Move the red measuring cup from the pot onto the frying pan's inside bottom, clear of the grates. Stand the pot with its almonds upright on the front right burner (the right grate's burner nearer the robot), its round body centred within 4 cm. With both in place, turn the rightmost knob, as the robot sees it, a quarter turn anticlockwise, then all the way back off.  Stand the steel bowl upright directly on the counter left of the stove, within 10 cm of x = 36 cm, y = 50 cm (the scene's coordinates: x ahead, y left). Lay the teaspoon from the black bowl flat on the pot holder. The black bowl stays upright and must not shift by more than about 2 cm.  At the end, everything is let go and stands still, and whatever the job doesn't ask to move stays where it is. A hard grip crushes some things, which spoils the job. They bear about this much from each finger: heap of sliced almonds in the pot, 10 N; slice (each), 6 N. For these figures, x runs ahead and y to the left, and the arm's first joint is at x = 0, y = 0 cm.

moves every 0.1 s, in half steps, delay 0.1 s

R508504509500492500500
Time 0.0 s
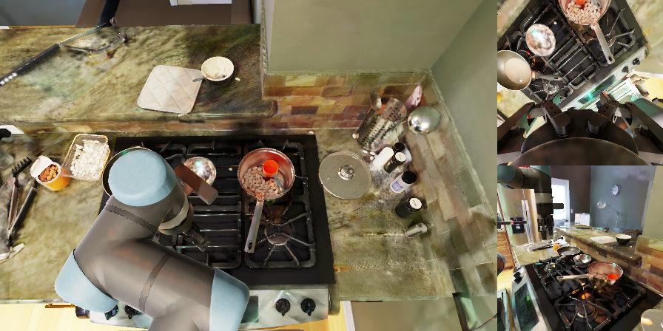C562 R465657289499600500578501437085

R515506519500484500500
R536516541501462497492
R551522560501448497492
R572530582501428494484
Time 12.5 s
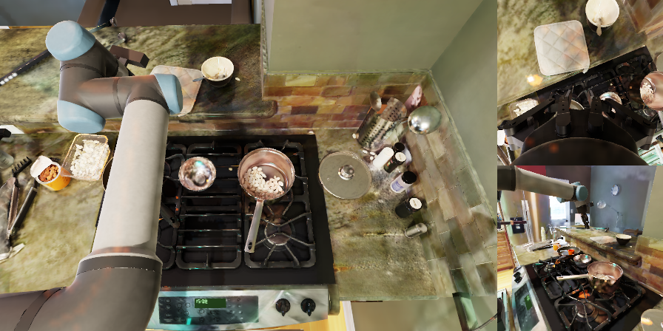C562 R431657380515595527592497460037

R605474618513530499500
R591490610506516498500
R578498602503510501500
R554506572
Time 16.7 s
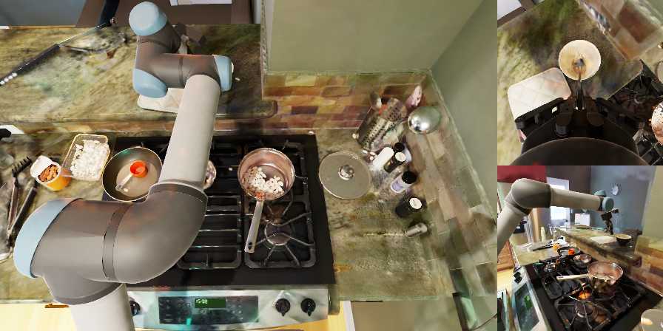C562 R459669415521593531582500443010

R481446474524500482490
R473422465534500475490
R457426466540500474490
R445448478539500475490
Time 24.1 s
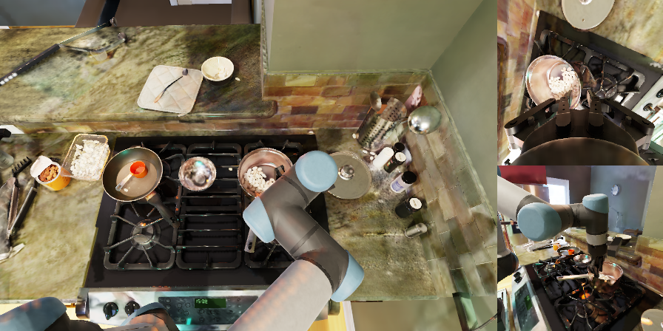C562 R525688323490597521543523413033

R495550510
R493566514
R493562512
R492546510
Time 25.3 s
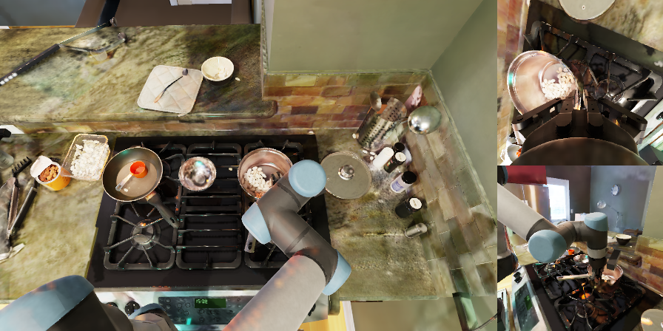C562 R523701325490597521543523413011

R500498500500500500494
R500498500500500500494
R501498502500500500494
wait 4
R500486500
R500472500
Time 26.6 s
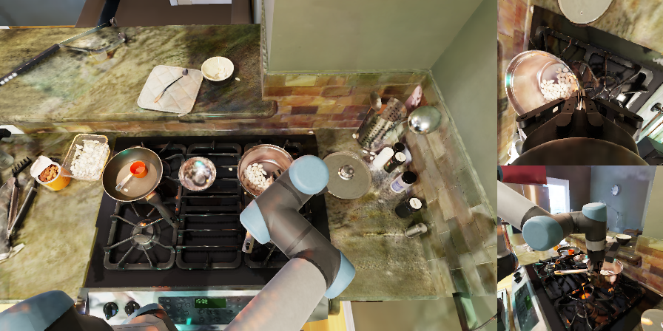C562 R522693323490597521538523411007

R487490396500562500494
R484496391500566500494
R485500386500568500494
R485500388500566500494
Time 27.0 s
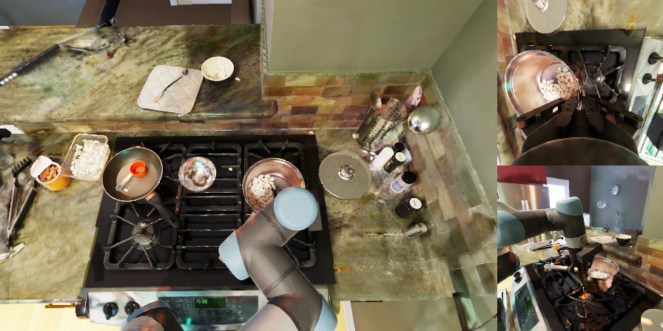C562 R520690305499597523503523403007

R490516407500556500494
R490532426500544500494
R494546458500524500494
R498548478499512498494
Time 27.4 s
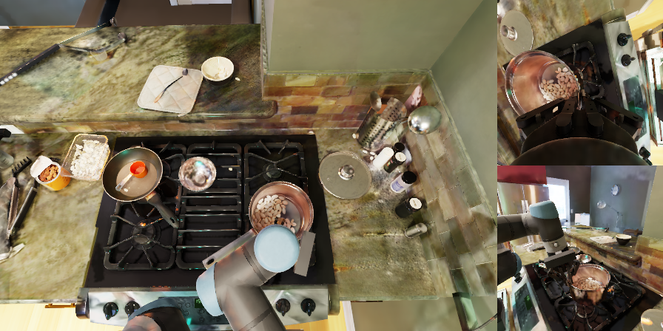C562 R517694289506597522471523407007

R501542494
R501538497
R500520500
R499510498
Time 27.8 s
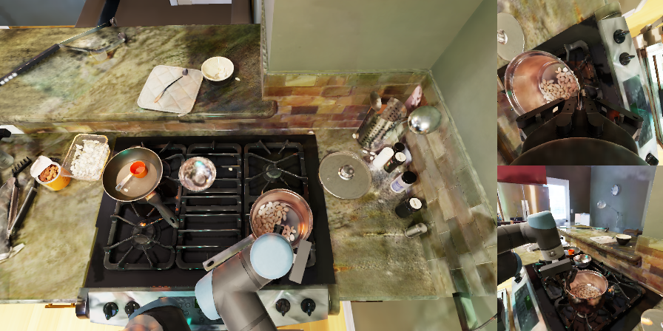C562 R517700288508597522469523408007

hold
hold
hold
hold
R500502500500500500524
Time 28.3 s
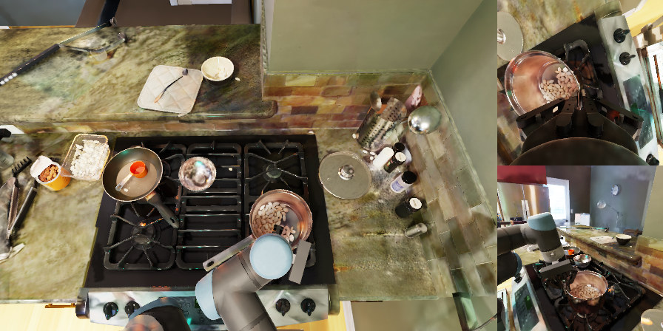C562 R517701287508597522468523408007

R500502500500500500524
R500502500500500500524
R500502500501500502512
hold
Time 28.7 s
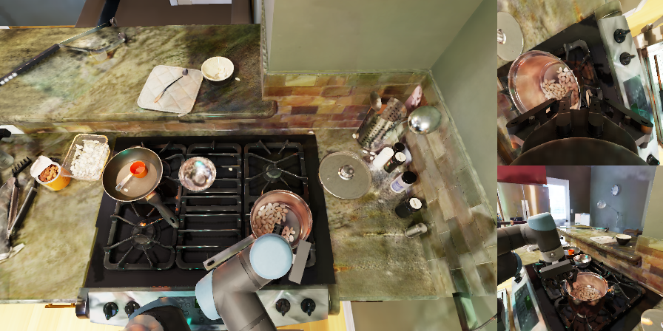C562 R517701288508597522469523408030

hold
hold
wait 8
R500488496
R498476494
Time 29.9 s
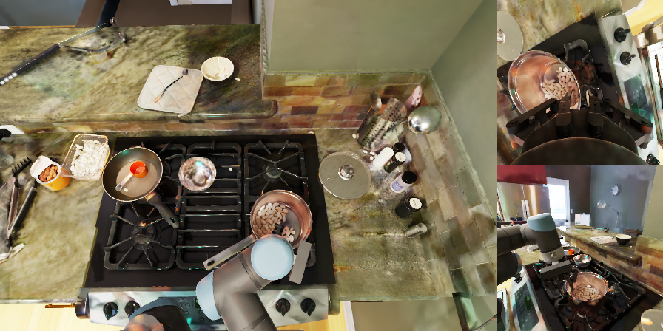C562 R517701287507597522468523408030

R501448483500502500500
R501430476501506502500
R517440453506516506500
R529466438511524510500
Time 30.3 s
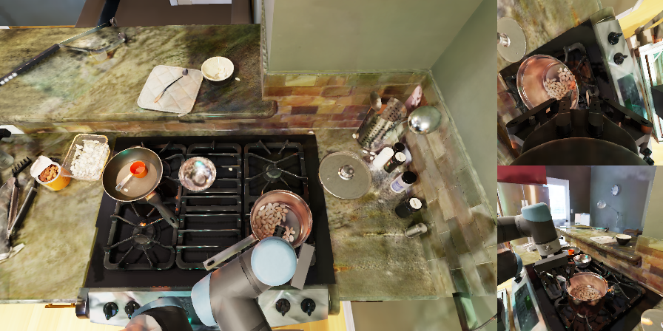C562 R517693284506597522466523409030

R549500411516538518500
R558518395520548523500
R570530381520556527500
R571532378520556527500
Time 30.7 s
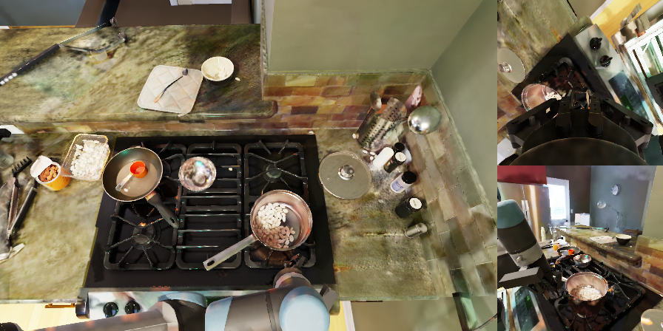C562 R525693267501595531442526423030

R572534375520558527500
R570536376520558527500
R566552395520558527500
R560564416518556529500
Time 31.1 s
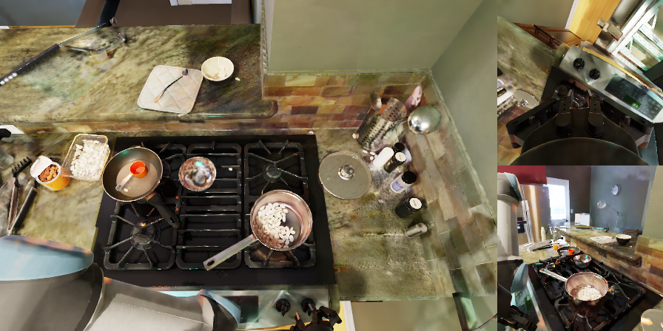C562 R538700245498590543414521453030

R544588462514554529500
R534600490510550527500
R517604527505540523500
R509594540502532518500
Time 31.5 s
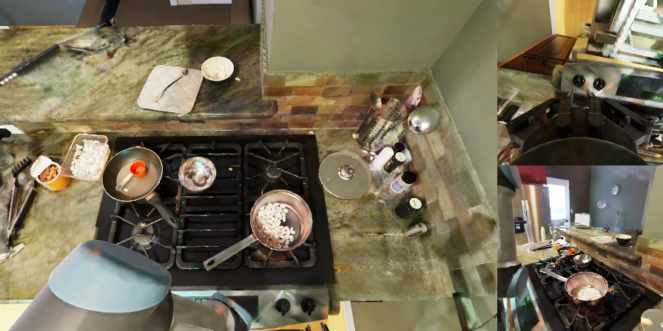C562 R546716238499586552401507486030

R502566539500518512500
R499544527500512507500
R500516512
R499506506
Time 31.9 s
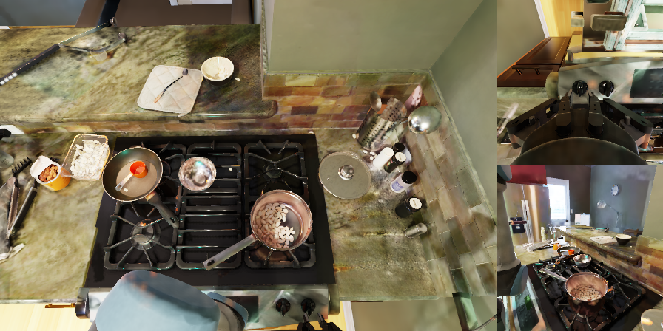C562 R547727244499585552400500498030

hold
hold
R502506506
R502514511
R502524518
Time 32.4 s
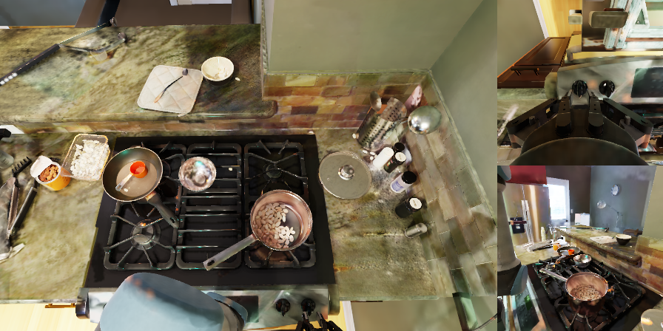C562 R547728245499585552400499499030

R500528519
R500526519
R500522514
R500512507500500500490
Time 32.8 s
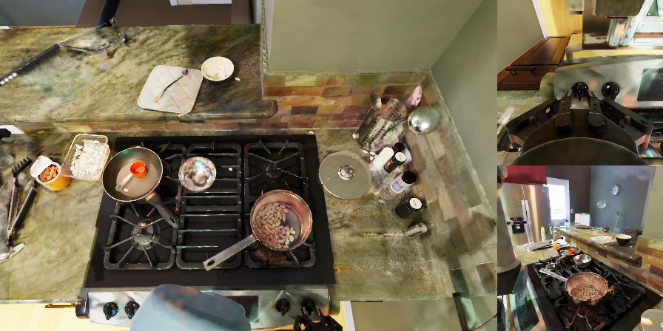C562 R547733248499585552400500499030

R498504504500500500490
R498498501500500500491
hold
hold
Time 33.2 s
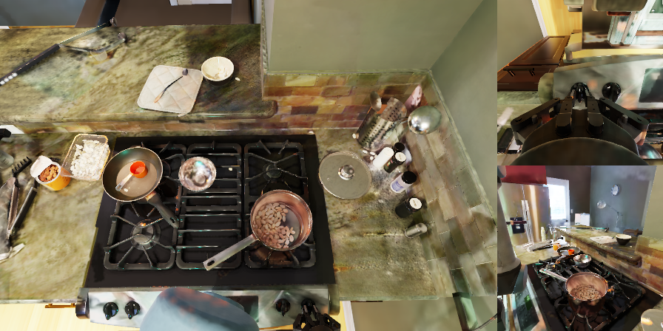C562 R546734248499585552400499499020

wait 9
R500500500500468481500
R500500500501438461500
R502500499501406442500
R502500499502398437500
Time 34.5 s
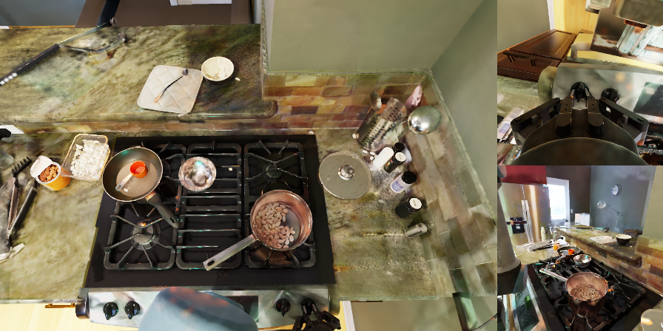C562 R546734248499585552404514474020

R502500499501390432500
R500502500501392432500
R500502500500392433500
R500502500501392435500
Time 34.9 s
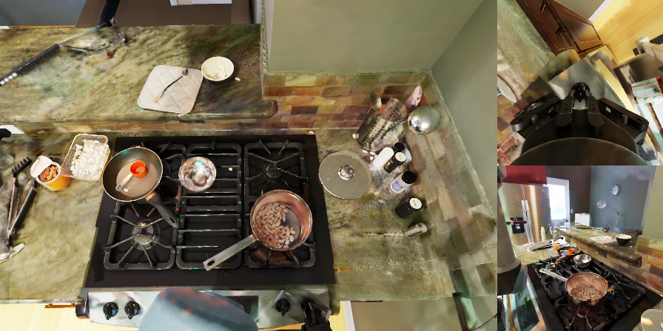C562 R547734249499585552455546424020

R502500499502402441500
R502500499501410447500
R502500499501448468500
R501500497499478487500
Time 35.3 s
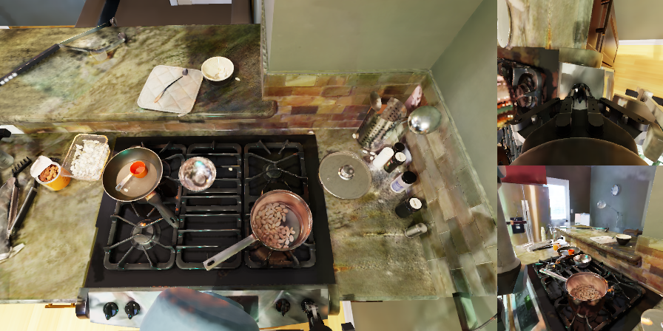C562 R546734249499585552524551417020

hold
hold
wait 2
R500502500500536522500
R500502500499572543500
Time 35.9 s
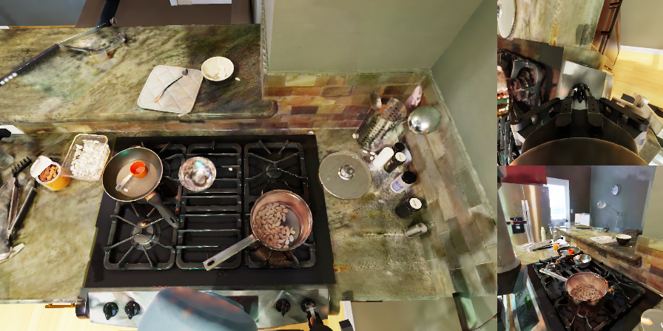C562 R547734248499585552527550418020

R500502500500602562500
R500500500499606565500
R500500500499610568500
R500500500499610568500
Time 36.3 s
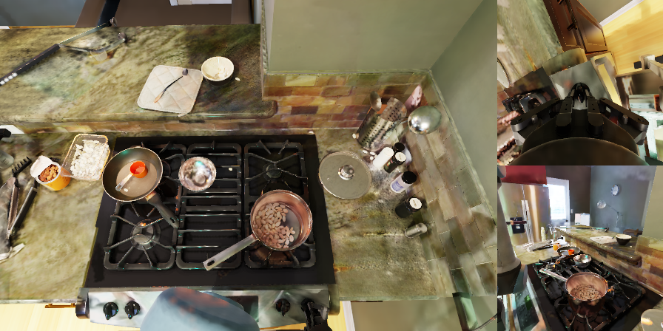C562 R547734248499585552458547422020

R500500500499610568500
R500500500499608565500
R500500500498604563500
R500500500499598560500
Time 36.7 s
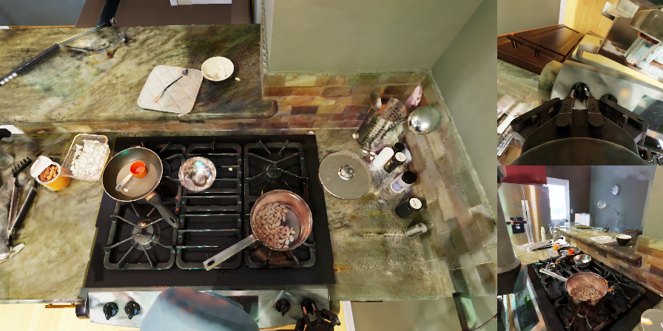C562 R547734248499585552405515473020

R500500500500560536500
R500500500500524514500
hold
hold
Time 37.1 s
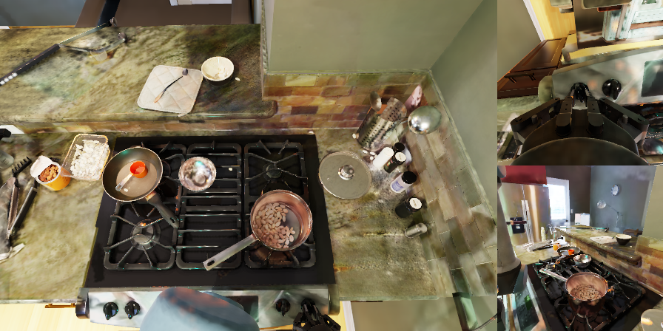C562 R547734248499585552400494507020

hold
hold
R500500500501516509500
R502500499499530517500
R500500500500532519500
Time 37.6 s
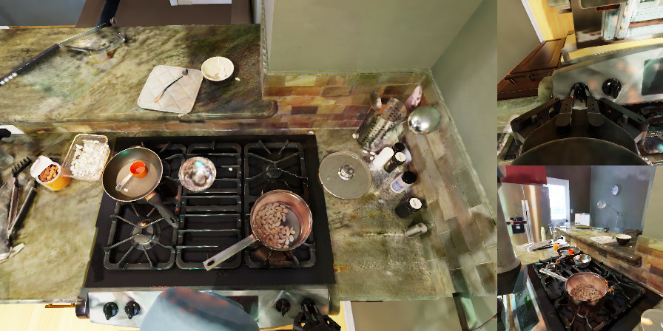C562 R547734248499585552401491512020

R500500500500522514500
R500500500500510507500
hold
hold
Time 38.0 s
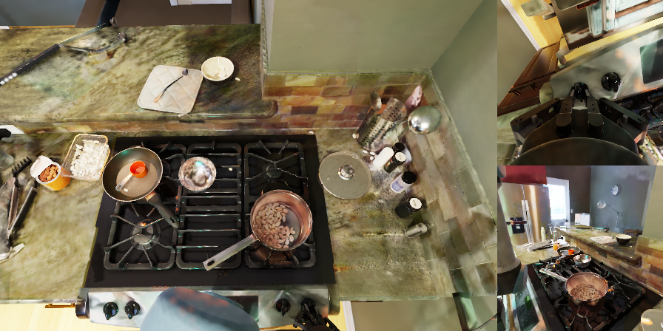C562 R547734248499585552405483525020

hold
R500500500500500500510
R500500500500500500510
R500500500500500500509
hold
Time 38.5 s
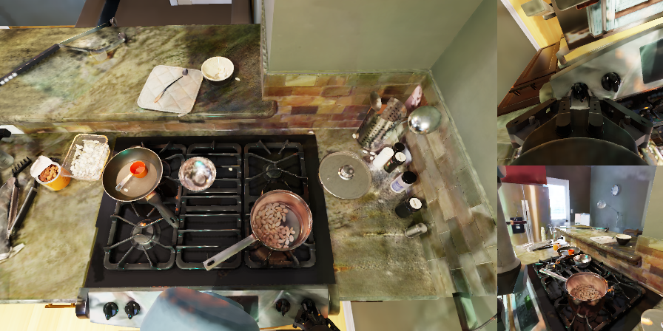C562 R547734248499585552405483525030

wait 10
R500488493
R500476486
R498442475
R493416471496498500500
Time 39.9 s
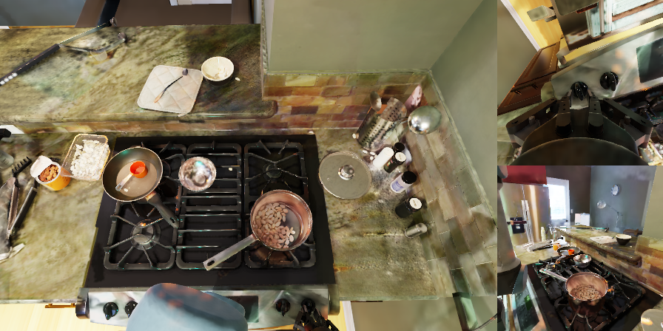C562 R546731247498585552405483525030

R480386494488494500500
R467374519484488501500
R454366544482486502500
R450364551481484503500
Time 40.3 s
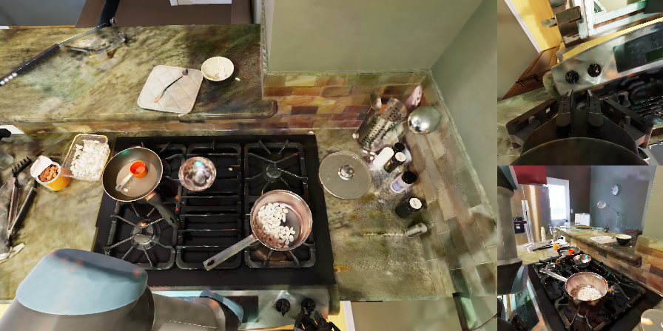C562 R542711247495589546404483521030

R444370568479486504505
R439378575479484504505
R431400592481486503506
R425418606482486502500
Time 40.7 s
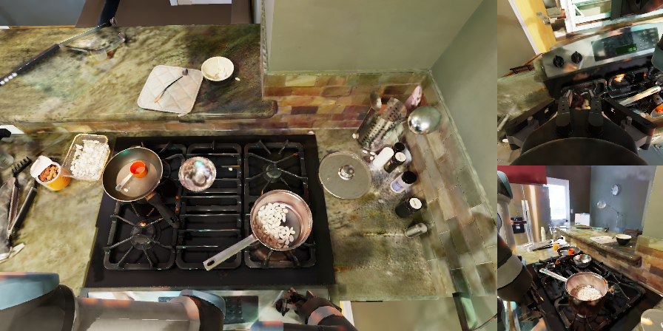C562 R531688260489593534402483514034

R419448622485488503500
R418468627485488503500
R417490633488490503500
R418500634489492502500
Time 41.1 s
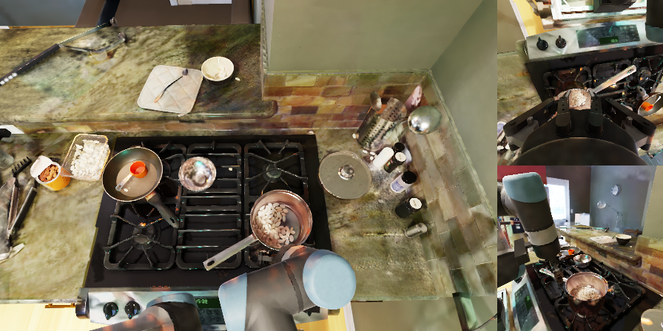C562 R517679281485596523402483508036

R418506634489492502500
R419508633489492502500
R421508635489492502500
R421508635489492502500
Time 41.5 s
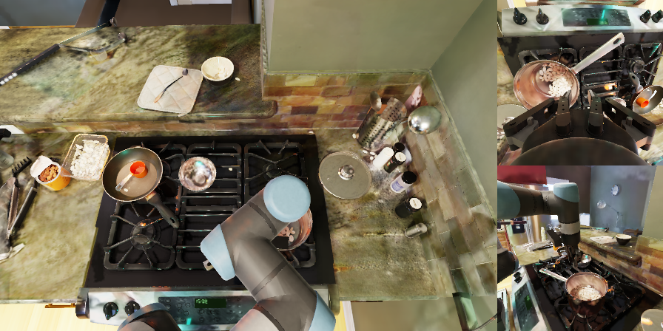C562 R502680306482597515402481504036

R421508635488492500500
R419510633489492502500
R419524629489492502500
R419536624489492502500
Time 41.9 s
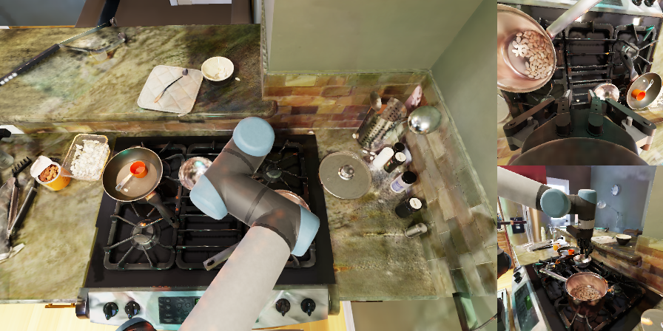C562 R487682331481598508402481500036

R432560594491494501500
R447574565
R470566527
R482550512
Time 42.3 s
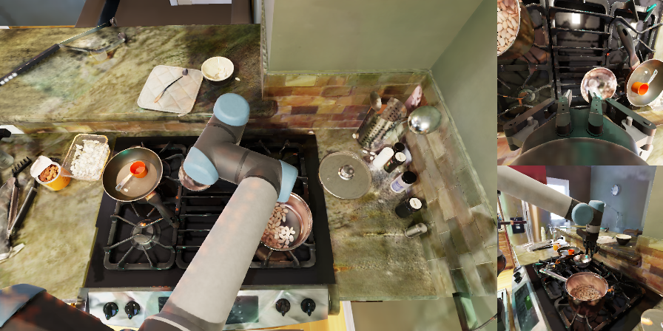C562 R476692347480598503402480498036

R494524499
R497514499
R499502498
hold
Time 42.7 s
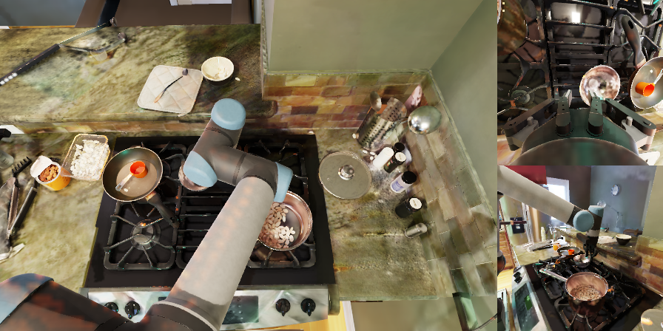C562 R475696348480598503402480498036

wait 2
R496516500499500503500
R493530500
R487556501499500506500
R483570504499500506500
R483568504
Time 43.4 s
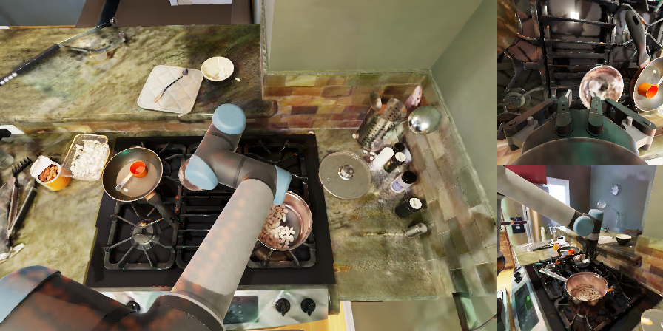C562 R473703348478597502403478498036

R487552501
R493526500
R496512498
hold
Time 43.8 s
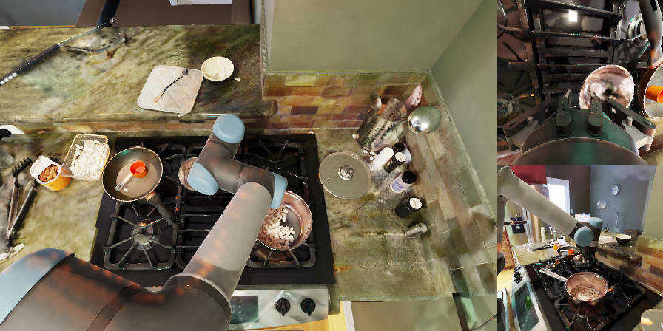C562 R471711348477597502403477498036

hold
hold
hold
R498500501500500500464
R500500500500500500464
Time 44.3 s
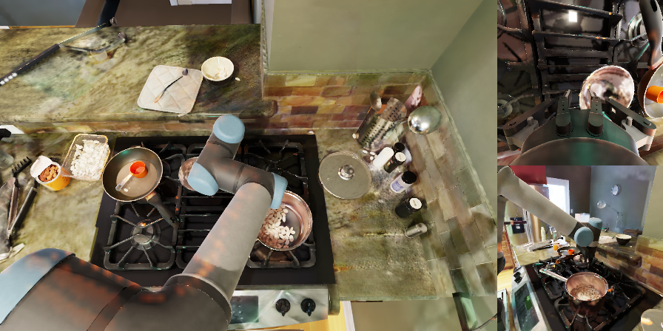C562 R471711348476597502403476498035

R500500500500500500465
R501498502500500500481
R501498502500500500494
R500500500500500500493
